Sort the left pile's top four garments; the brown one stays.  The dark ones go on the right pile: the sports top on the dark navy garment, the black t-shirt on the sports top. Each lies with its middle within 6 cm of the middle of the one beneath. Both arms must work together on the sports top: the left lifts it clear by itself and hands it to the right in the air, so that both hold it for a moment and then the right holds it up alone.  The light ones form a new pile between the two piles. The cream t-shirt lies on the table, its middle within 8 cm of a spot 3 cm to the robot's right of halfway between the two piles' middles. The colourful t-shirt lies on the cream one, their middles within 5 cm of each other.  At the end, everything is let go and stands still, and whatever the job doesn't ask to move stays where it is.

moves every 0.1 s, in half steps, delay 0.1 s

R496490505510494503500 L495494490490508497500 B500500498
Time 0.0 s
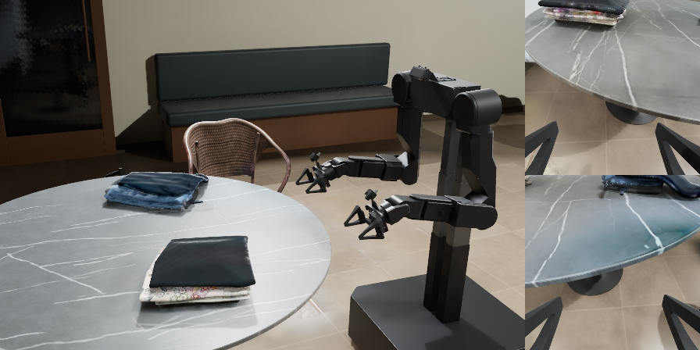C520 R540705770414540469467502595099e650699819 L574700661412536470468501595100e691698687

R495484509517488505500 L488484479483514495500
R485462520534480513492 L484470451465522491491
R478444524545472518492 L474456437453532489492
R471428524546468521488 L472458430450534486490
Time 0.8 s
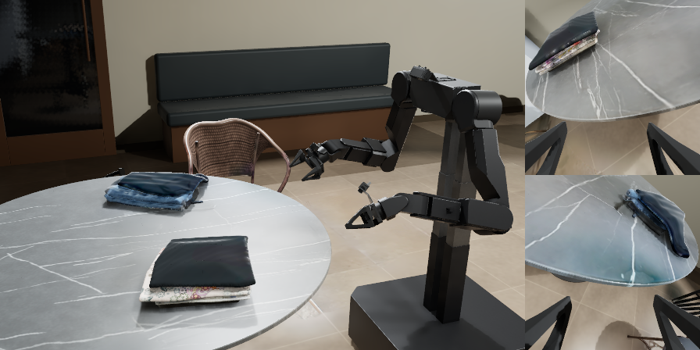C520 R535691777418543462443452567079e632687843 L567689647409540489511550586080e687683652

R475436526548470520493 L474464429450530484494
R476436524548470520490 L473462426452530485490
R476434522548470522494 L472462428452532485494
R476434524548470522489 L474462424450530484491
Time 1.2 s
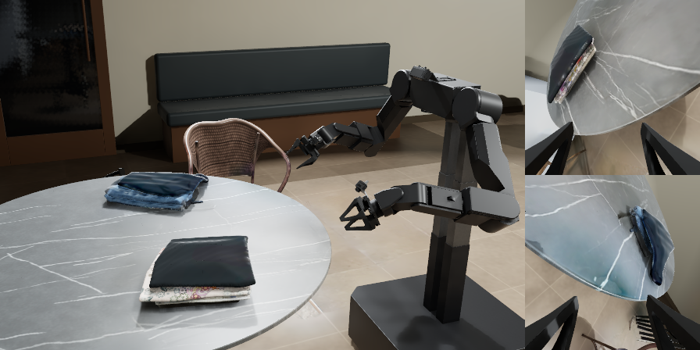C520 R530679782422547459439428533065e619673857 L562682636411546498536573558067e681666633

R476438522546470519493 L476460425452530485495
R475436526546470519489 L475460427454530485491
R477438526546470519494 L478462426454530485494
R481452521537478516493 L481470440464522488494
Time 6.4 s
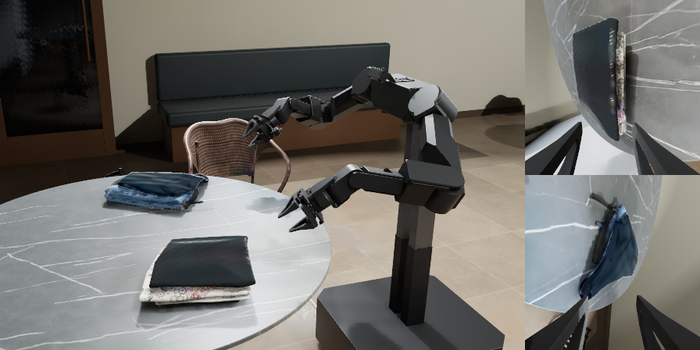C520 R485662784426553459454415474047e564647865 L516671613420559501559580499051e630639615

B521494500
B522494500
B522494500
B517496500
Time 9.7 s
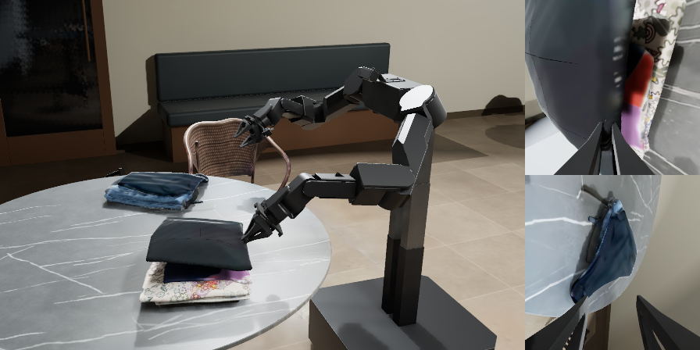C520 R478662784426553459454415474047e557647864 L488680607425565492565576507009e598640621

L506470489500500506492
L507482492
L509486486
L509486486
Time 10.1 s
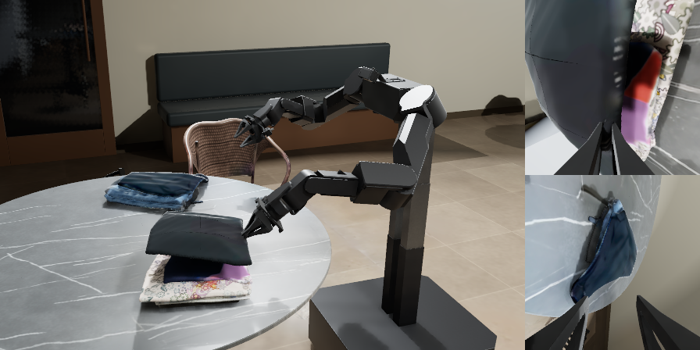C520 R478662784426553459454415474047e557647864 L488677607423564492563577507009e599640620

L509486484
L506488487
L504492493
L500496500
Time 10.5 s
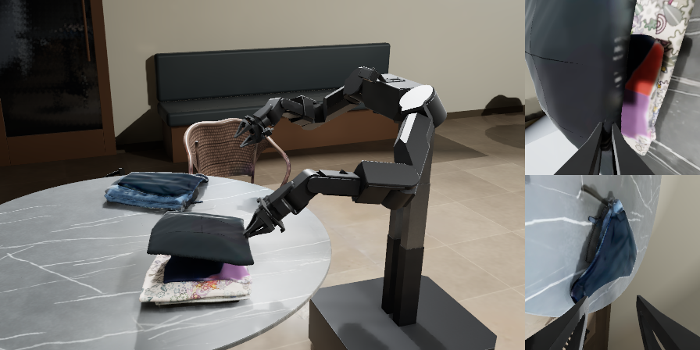C520 R478662784426553459454415474047e557647864 L489676605423563491563578507009e600639620

hold
hold
hold
L502502520500498500492
L502502540501496498492
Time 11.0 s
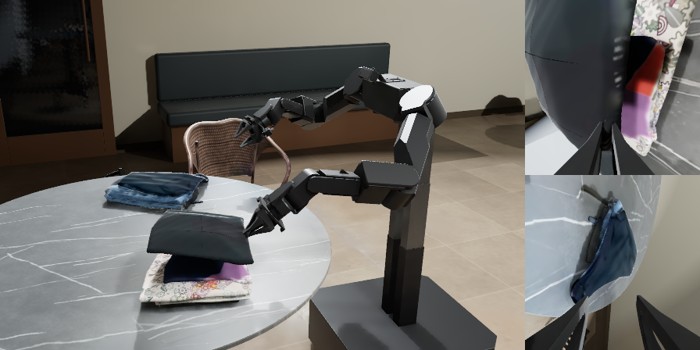C520 R478662784426553459454415474047e557647864 L489675605423563490562578508009e601640620

L503508589501496498492
L500514626501494498492
L493516661504500499492
L483512686506504500492
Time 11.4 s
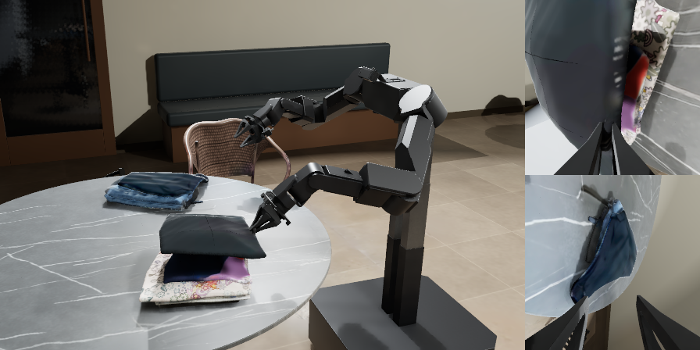C520 R478662784426553459454415474047e557647864 L494676614427565480564576513009e603647622

L487508679506500500492
L493506668506498502492
L496508665506496502492
L497512669506496500492
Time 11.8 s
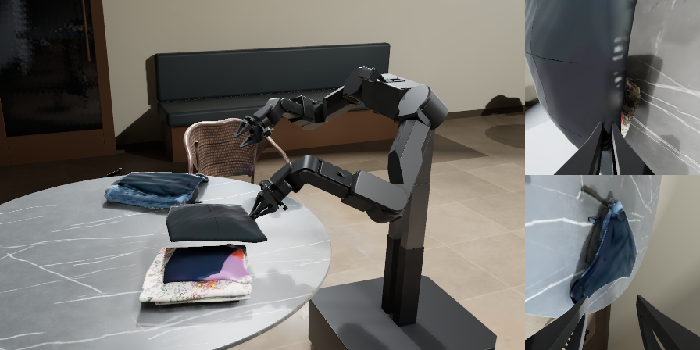C520 R477662783426553459454415474047e556647864 L493678643429566476564575517009e596663635

L498514671507498498492
L499512668507498498492
L501512662507496498492
L501514660509496499492
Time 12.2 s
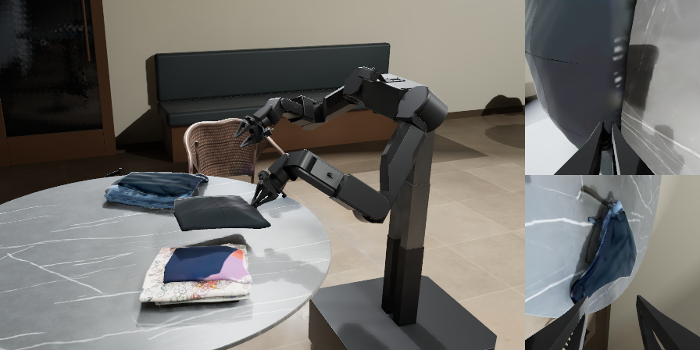C520 R477662783426553459454415474047e556647864 L494680670433568471564573522009e589676655

L501530641508498494492
L503546621507500492492
L504572575505500485492
L503594549507504479492
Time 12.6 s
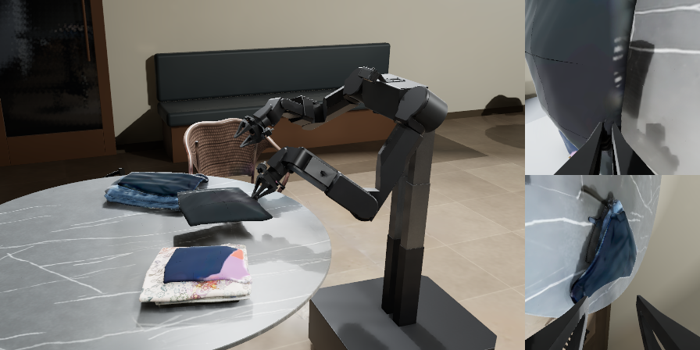C520 R477662784426553459454415474047e556647864 L494685691435571472564571529009e586682672

L503598524504502480492
L504592520504502482492e510510516
L505576516502502488492
L506564514501502492492
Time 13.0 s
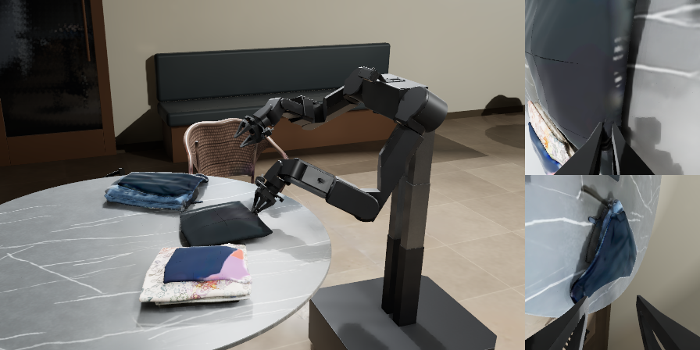C520 R477662784426553459454415474047e556647864 L494700694442577475570563532009e587684674

L505540516497502495514
L505522516497502495514
L503512516499502497512
L504512514
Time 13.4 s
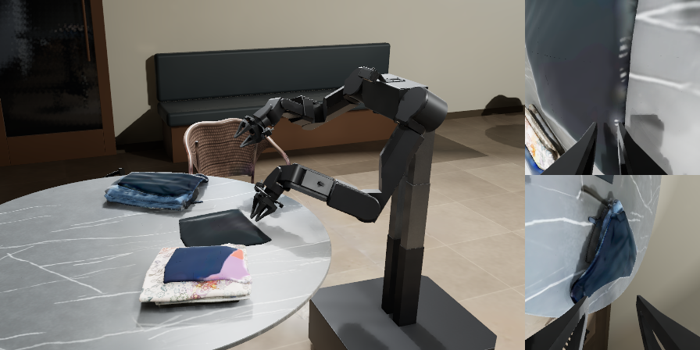C520 R477662784426553459454415474047e556647864 L494705695442578476571562533021e588685674

L504512514
L503512516
L505512510
L504512508
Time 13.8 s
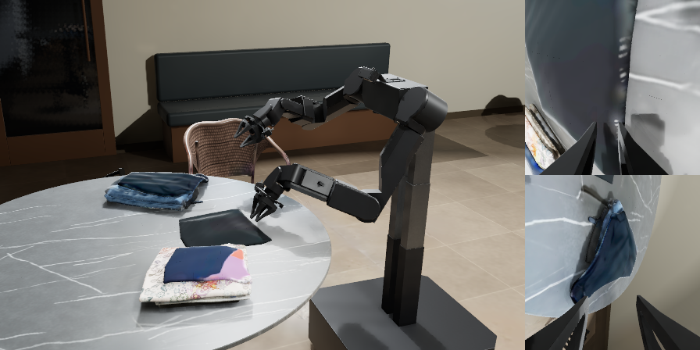C520 R477662784426553459454415474047e556647864 L494705695443578476571562532021e588685674

L501508509
L500504506
L500500506
L500500506
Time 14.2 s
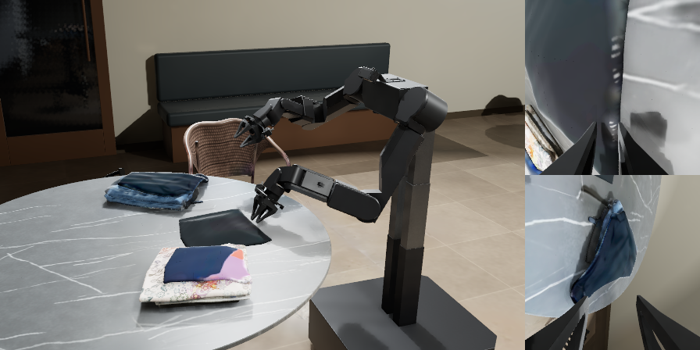C520 R477662784426553459454415474047e556647864 L495706695443579475572562532021e588685675

L498500506
L499500504
hold
hold
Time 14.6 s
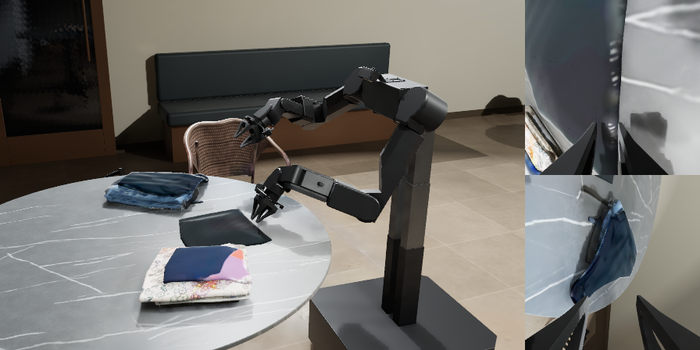C520 R477662784426553459454415474047e556647864 L495706696443579476572562532021e588685675

hold
L511484504
L522468509
L524448497
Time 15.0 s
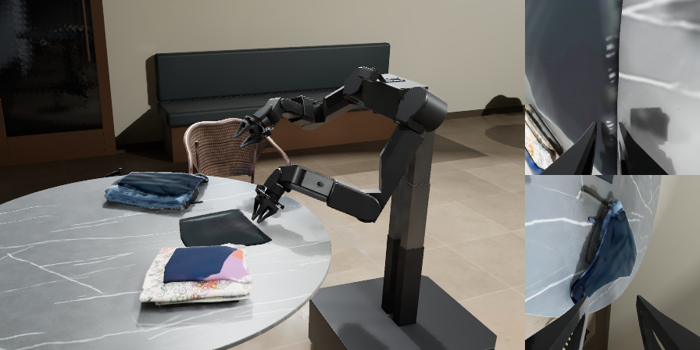C520 R477662784426553459454415474047e556647864 L496706696445579473573561531021e588685675

L517432478505502506500
L506424428502498507511
L500424393500498506511
L494422360498496508513
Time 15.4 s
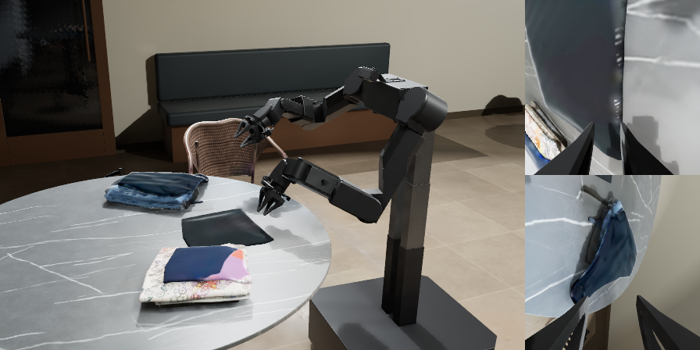C520 R477662784426553459454415474047e556647864 L500698693446581478575559530029e590686674

L496426341495496509508
L501440345496502511511
L504450350496506513507
L507462341491510514510
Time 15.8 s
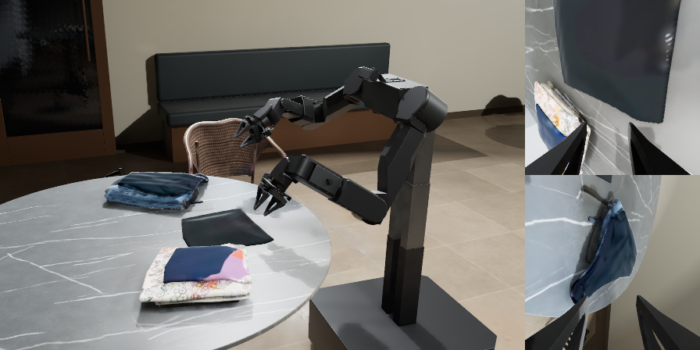C520 R477662784426553459454415474047e557647864 L499688673442579481574561528042e590680661

L508468337490512518506e567408349
L511474340489514515509e573396357
L516484337484514510507
L512484344490514512510
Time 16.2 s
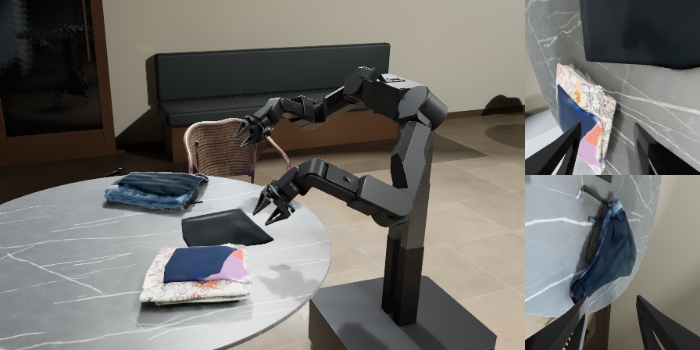C520 R477662784426553459454415474047e557647864 L499683643429570490568572517054e603663633

L511484346492514512507
L516488345491512510509
L517488348491510508506
L515490379494504505505
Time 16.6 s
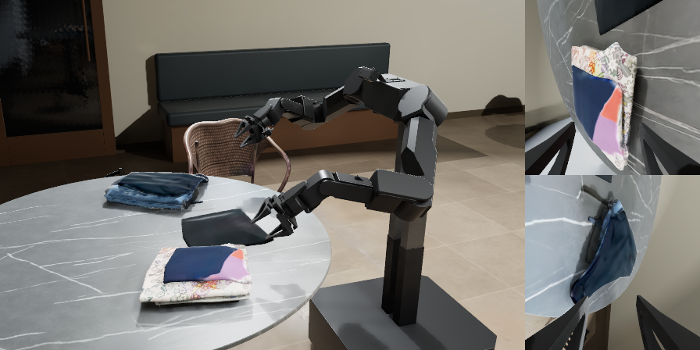C520 R478662784426553459454415474047e557647864 L499680619421561500561579504066e612648620

L514492402495500503500
L509492444
L510492463
L510486476
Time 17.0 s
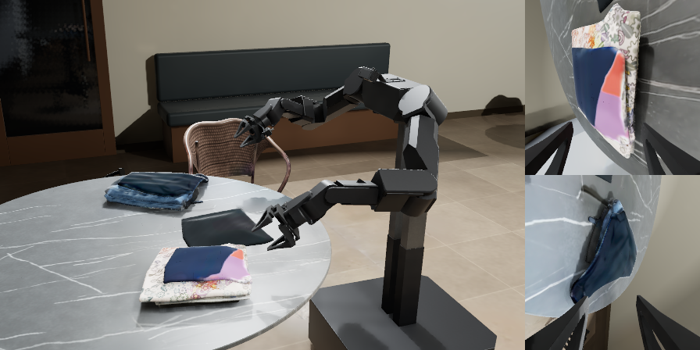C520 R478662784426553459454415474047e557647864 L500681608420560502560580501069e613643617

L509484478
L509484478
L509484478
L505486483
L500490494
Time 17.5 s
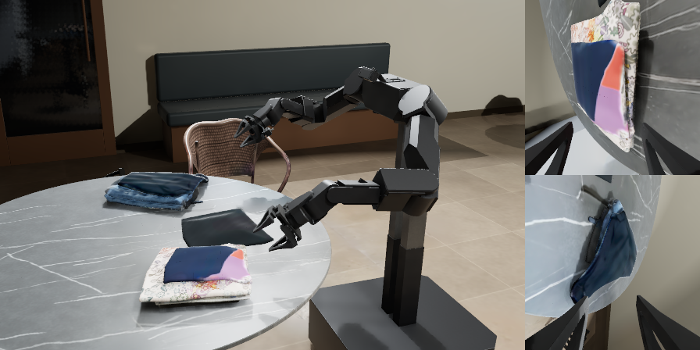C520 R478662784426553459454415474047e557647864 L501680606420560500560580501069e614642616

hold
hold
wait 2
L486516498501496492500
L473536498501492484500
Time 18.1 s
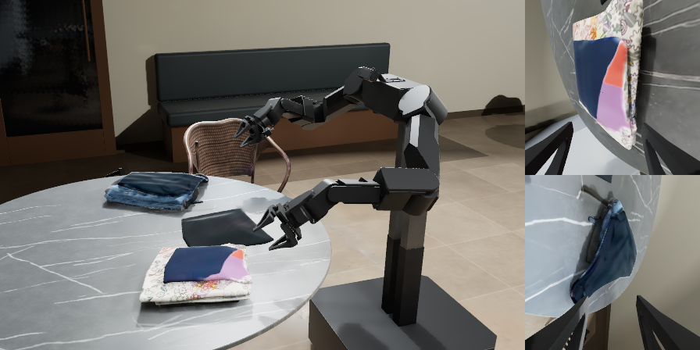C520 R478662784426553459454415474047e557647864 L501679604420560499560580501069e612641617

L449560496502484473500
L427586519509484465500
L427586525510488470505
L444578510507488473505
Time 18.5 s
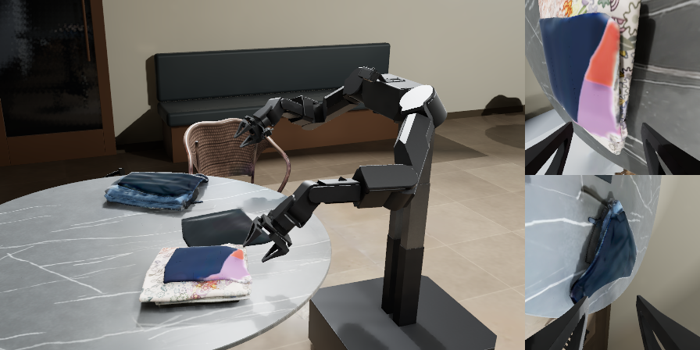C520 R477662783426553459454415474047e556647864 L493689601433574492573568509070e598639621

L477572495504490482500
L490564499503494490500
L518544508
L537528516
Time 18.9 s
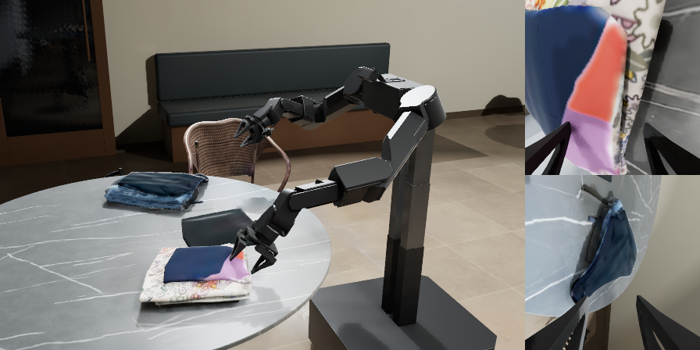C520 R478662784426553459454415474047e557647864 L486698601439579491578562513074e584637628

L542516528
L552512514
L534498511500500508488
L515486513497502516488
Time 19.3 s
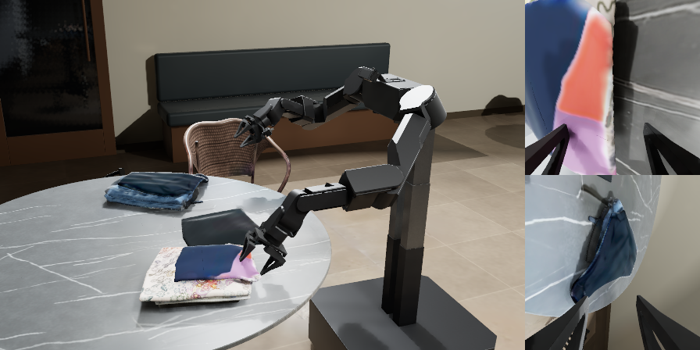C520 R478662784426553459454415474047e557647864 L494700603440580489578561513071e592642625

L505478518498504518482
L503472516500502519490
L503480511500502513460
L501492509501502504460
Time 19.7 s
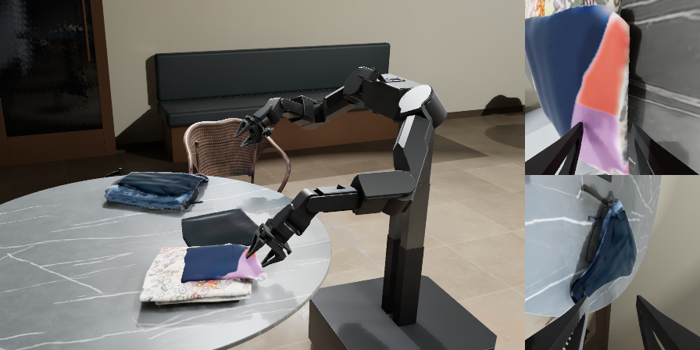C520 R478662784426553459454415474047e557647864 L495696604432572488571569512043e600645622

L499500508501502503464
L500500506501502503485
L500502506501500503492
L500500506502500501492
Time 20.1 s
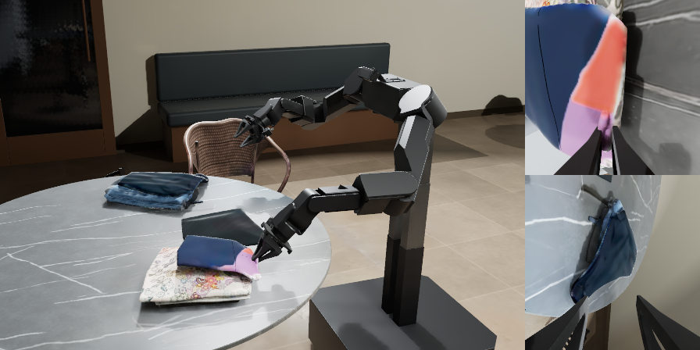C520 R478662784426553459454415474047e557647864 L495696604431572488571570511009e601646622

L499498504502500501492
L497474503501502504492
L497458503
L499424497498500508492
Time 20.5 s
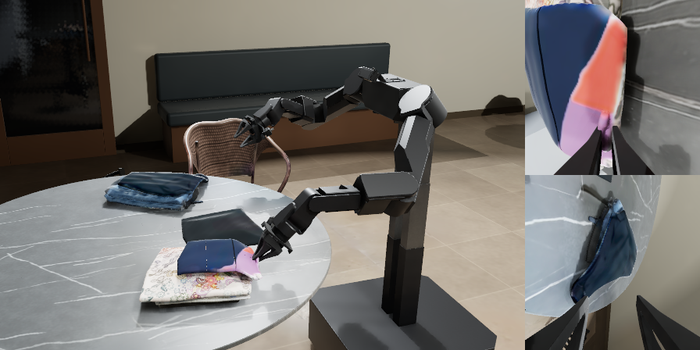C520 R478662784426553459454415474047e557647864 L496696605431572489571570512009e601646622

L495394494496498513492
L491394495498500514492
L490416497498502512492
L494456500
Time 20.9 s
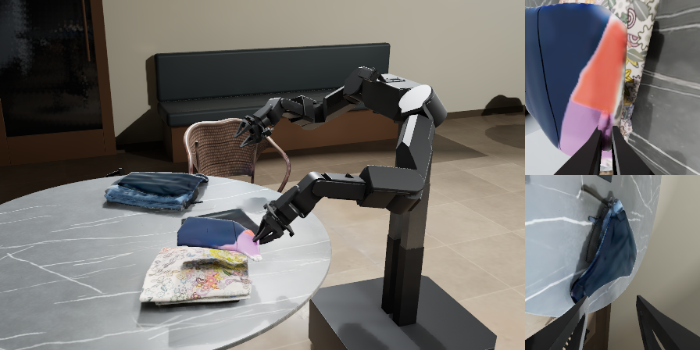C520 R478662784426553459454415474047e557647864 L496680605427567488566574511009e604643619

L500484500
L501494498
L499494497
L499494496
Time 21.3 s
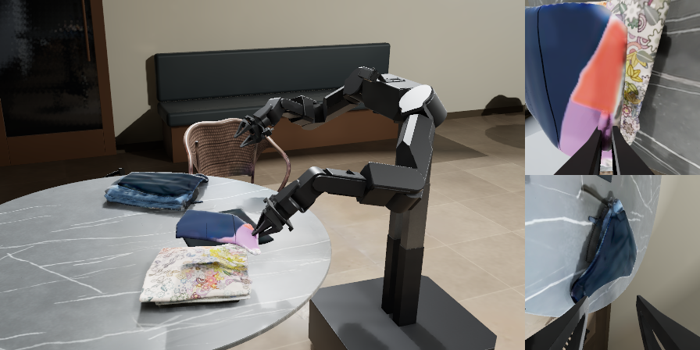C520 R478662784426553459454415474047e557647864 L495677605426567488566575511009e605642619

L499494496
L501494496
L499494496
L499494497
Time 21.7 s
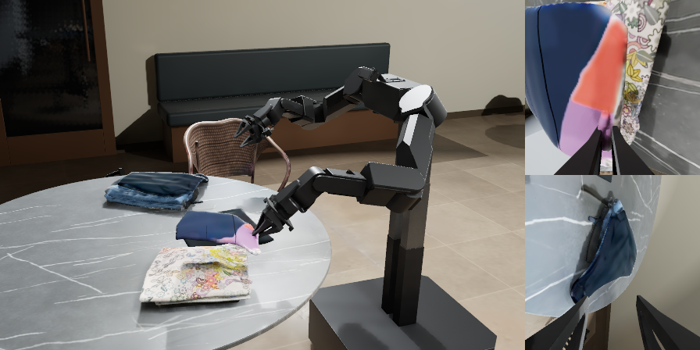C520 R478662784426553459454415474047e557647864 L495677605426567488566575511009e605642619

hold
hold
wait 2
R495500482500494500500 L494500519500504500492
R491500462501490498500 L486500538500508500492
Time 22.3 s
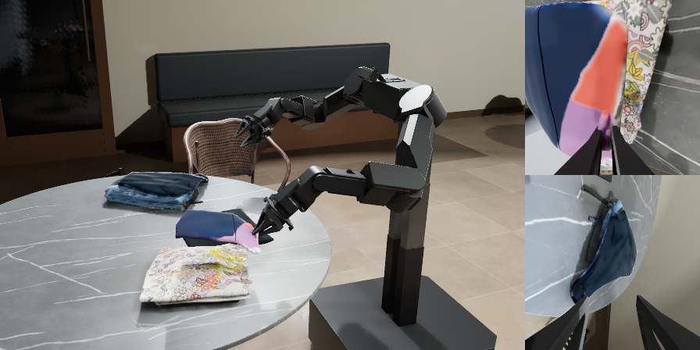C520 R478662784426553459454415474047e556647863 L495676605426566488566575511009e604641619

R480496424501482498500 L470498581500518500492
R474494395499474497500 L458500615500524500492
R471496380499470497500 L445500646501532503493
R469498379501470496500 L439504665501536503493
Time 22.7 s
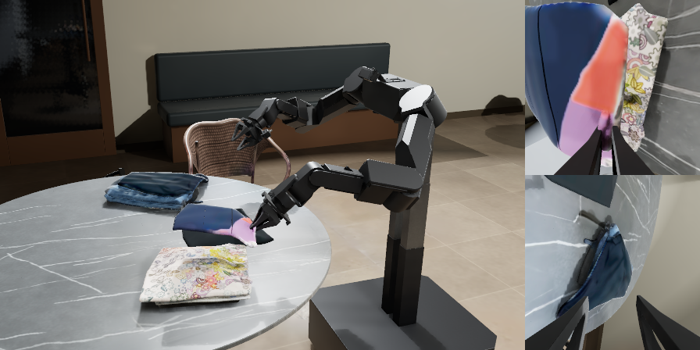C520 R475661768433554448458416466047e546648855 L492674614425566493566575505009e602642620

R468500376504470495500 L443504658500534500493
R466498376503470497500 L445500653502532501493
R468500376503470497500 L447498649499532502493
R467504380504472495500 L448500651499532502493
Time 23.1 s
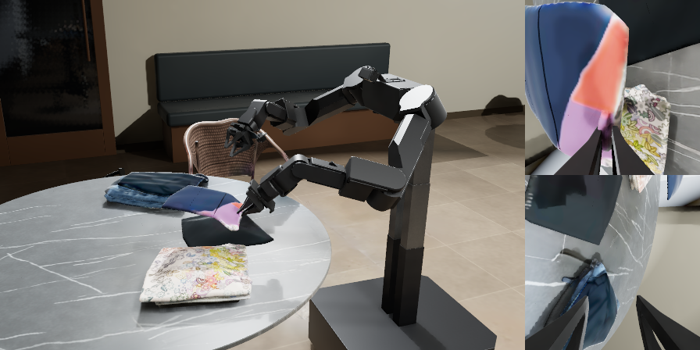C520 R470660743448556435466417456047e531645838 L482674641425566510565575493009e592643626

R467504385504472495500 L450500646499530502493
R466502390504474495500 L451502640499528502493
R472504422505484497500 L464504606498522499493
R475504446505490497500 L475510574499516497493
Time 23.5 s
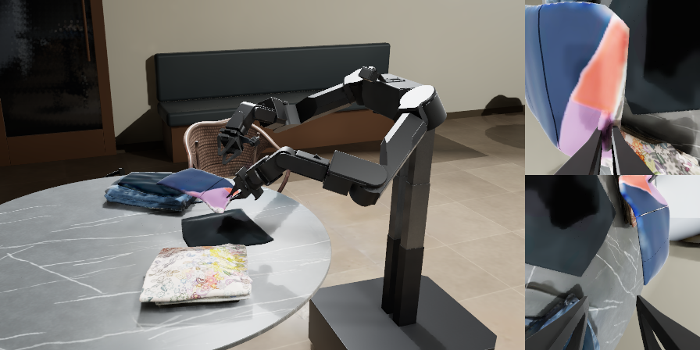C520 R465660721464558427474418448047e520638821 L474672666427564524561577481009e581643633

R486506477503494499500 L487512536499506497493
R487504496 L493512517
R496502501 L495512515
L496512518
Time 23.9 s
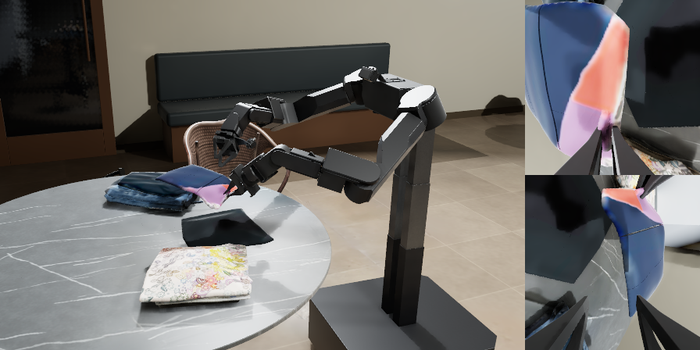C520 R463660716467559426476419446047e518635815 L472672670428564526561577478009e577642635

L496510518
L496510520
L497510516
L499508508
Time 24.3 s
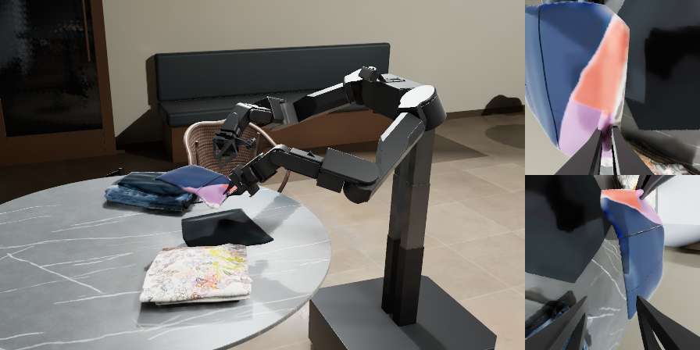C520 R463661716467559426476419446047e517635815 L471673672428564527561576478009e576642636

L500506500
L500504500
hold
hold
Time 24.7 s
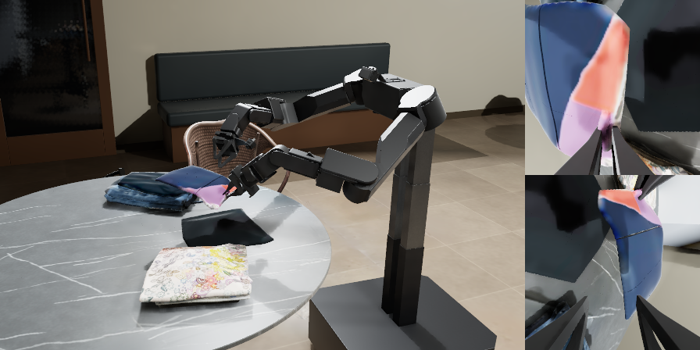C520 R463661716467559426476419446047e517634814 L471673672429565527561576478009e576642636

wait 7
R493502481506502500500
R486506464514502502500
R481506441518498504500
R477510438520500502500
R476522457513502500500
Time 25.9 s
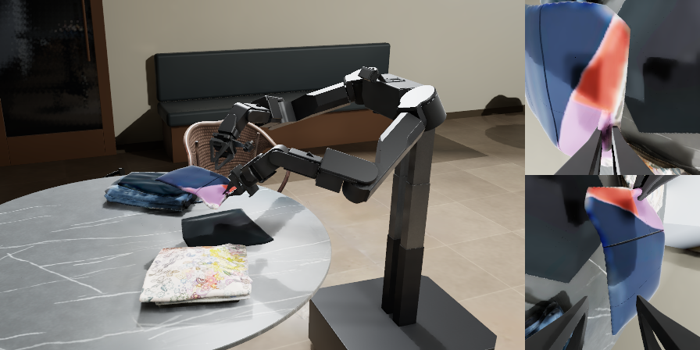C520 R460661708466565432478424439047e515630806 L471673673429565527561576478009e576642636

R480530471
R481540488503504497494
R480540491505504497494
R492526491503502497460
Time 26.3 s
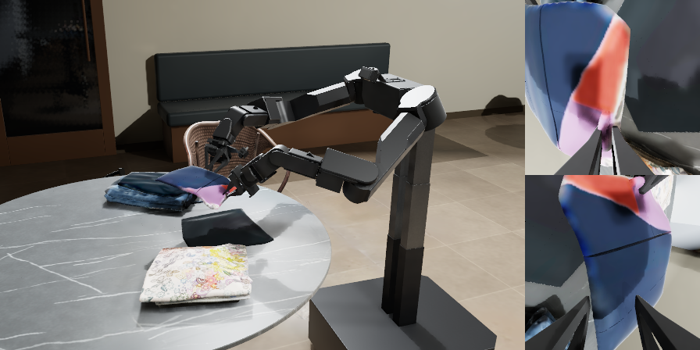C520 R456665701465567435478426436043e513627796 L471673672429565527561576478009e576642636

R502514494501502498460
R503506497499500497474
R504502495498498499492 L503498505
R503500497498500499493 L503498505
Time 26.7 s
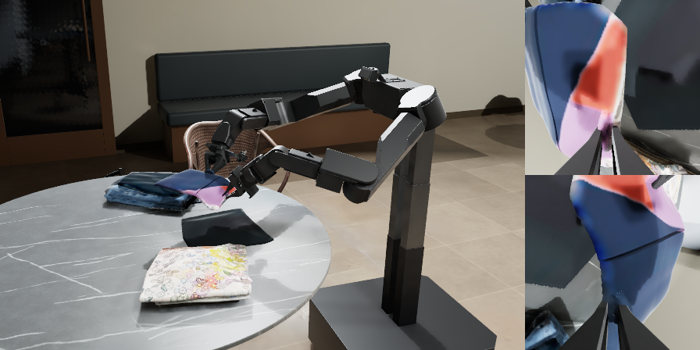C520 R455668701465569436477428435008e513628794 L471674671428565526561576478009e576642636

R504500495498500499493 L501498504
R503500497 L501498504
R503502497 L501498503
R503500497
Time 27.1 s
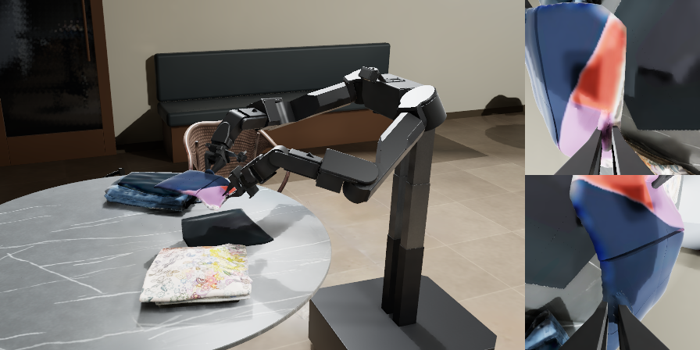C520 R455668701465569436477428435008e513628794 L471674671429565526561576478009e576642636

L501498503
R503498497
R503498497
R503498497 L501496503
R503498497
R503498497
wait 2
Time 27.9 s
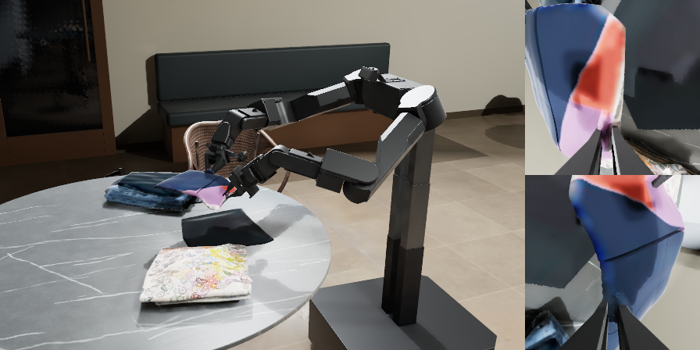C520 R455668701465569436477428435008e513628794 L471674671429565526561576478009e576642636

L499500502500500500522
L497500501500500500522
L498500499500500500518
R499500502500500500495 L497508489
